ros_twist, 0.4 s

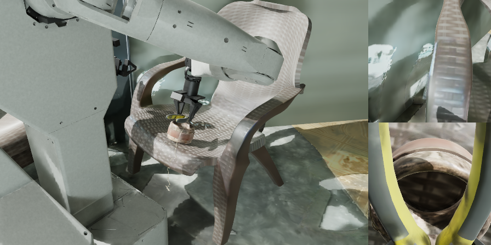R 447 -69 150, -30 -1 -95, -18 98 5, 45. L 448 255 272, 94 2 -33, 2 -100 0, 89. Camera -414 -837 808, 64 57 -51, 67 -75 0

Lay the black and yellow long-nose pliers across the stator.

right_twist: {linear: {x: -0.004, y: -0.016, z: -0.009}, angular: {x: 0.00, y: 0.00, z: 0.00}}
right_gripper: {position: 0.000}
left_twist: {linear: {x: 0.000, y: 0.000, z: 0.000}, angular: {x: 0.00, y: 0.00, z: 0.00}}
left_gripper: {position: 0.089}
